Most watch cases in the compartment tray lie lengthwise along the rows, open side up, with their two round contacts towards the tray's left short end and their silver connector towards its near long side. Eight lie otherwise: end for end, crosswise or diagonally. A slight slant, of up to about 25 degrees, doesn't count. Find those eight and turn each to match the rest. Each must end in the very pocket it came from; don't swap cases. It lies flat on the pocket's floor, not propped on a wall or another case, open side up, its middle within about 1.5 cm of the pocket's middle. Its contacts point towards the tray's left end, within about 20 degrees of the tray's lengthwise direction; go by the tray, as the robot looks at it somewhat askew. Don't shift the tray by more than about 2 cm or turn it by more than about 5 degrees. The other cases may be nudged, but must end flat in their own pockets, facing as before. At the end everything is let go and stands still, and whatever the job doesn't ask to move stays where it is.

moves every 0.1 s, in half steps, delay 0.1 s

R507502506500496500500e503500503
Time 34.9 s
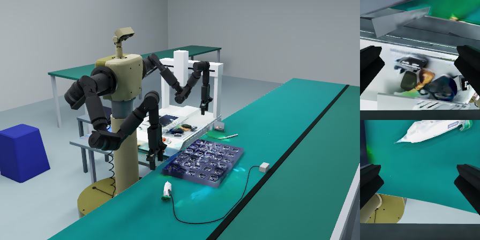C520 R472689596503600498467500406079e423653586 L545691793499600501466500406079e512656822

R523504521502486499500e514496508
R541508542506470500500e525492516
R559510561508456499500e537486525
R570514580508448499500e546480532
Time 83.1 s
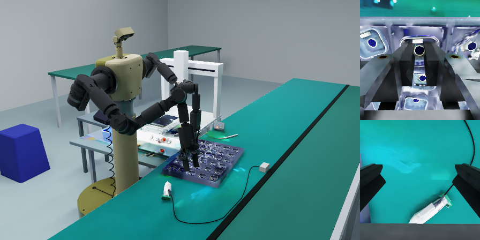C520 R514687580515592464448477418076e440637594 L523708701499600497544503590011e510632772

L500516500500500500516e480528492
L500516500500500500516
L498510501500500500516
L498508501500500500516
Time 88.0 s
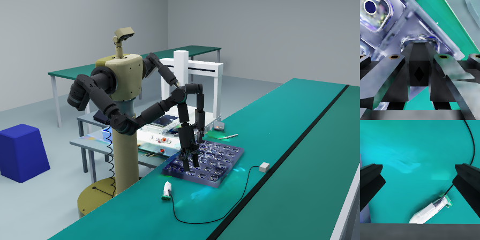C520 R514687580515592464448477418076e440637594 L532712717500600500472500596001e512642783

L500500500500500500521
L500498500500500500512
L500488500500500500512
L500476500500500500512
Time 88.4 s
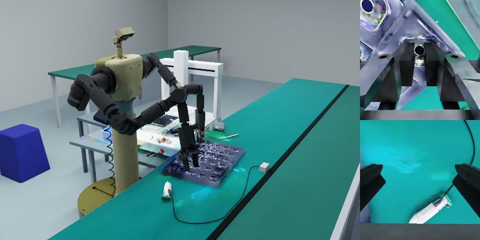C520 R514687580515592464448477418076e440637594 L532712718500600501473500596011e511643782

L500472500501500502512
L501474497500500500512
L501486497500454500512
L502496499500408500512
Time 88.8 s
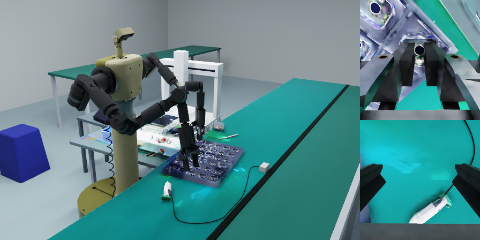C520 R514687580515592464448477418076e440637594 L532707717500600501465500594011e512641781

L500500500500400500512
L497500499500402500512
L497502499500400500512e493506494
L497502499500400500512e497502499
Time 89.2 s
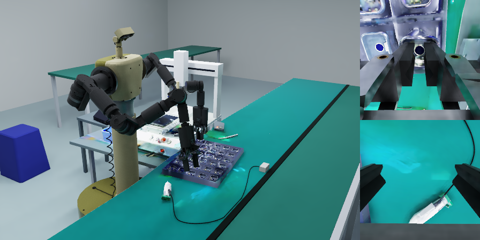C520 R514687580515592464448477418076e440637594 L532707717500600501414500551011e508644778

L500500500500402500512
L503498501500402500512
L498500501500400500512
L498500501500400500512e495502498
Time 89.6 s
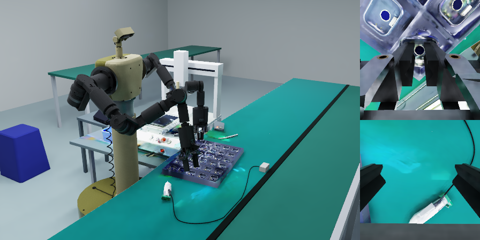C520 R514687580515592464448477418076e440637594 L532707717500600500406500465011e505646776

L500500500500400500512e503498501
L500500500500400500512
L499500498500446500512
L500500500500492500512e503498503
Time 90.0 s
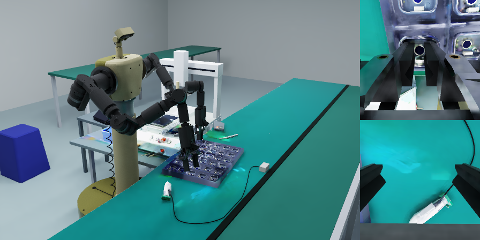C520 R514687580515592464448477418076e440637594 L532707717500600500453500412011e503647774

L500500500500500500512
L501500502500500500512
L500500500500500500512
L500500500500500500512
